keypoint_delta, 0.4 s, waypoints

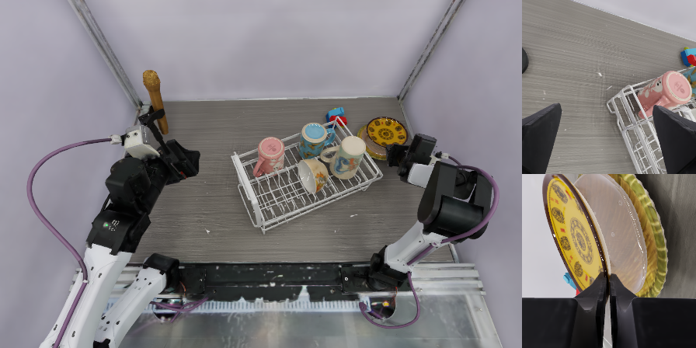R 446 787 550, 27 59 77, -7 80 -59, 4. L -223 568 377, 14 25 96, 92 -39 -3, 89. Camera 856, -2 87 49, 100 2 0

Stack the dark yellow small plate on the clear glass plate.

R497512497500492508499512493 L500500500
